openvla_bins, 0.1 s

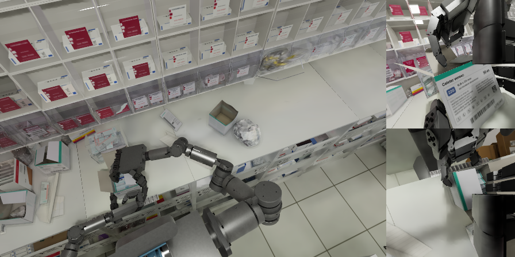R -290 250 1184, 22 64 74, 70 42 -57, 121, tips -104 -16 160, -179 -144 143, -159 -169 145, -51 -80 43, -35 -101 41. L -368 323 1244, -42 -79 45, 85 -51 -11, 113, tips -104 19 158, -174 157 132, -142 170 142, -47 84 41, -29 104 40. Camera 1305, 0 -53 -85

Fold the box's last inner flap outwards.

131 132 132 127 128 128 187 128 128 128 128 128 128 128 128 128 128 128 128 128 128 128 128 128 128 128 128 128 159 128 128 128 128 128 128 128 128 128 128 128 128 128 128 128
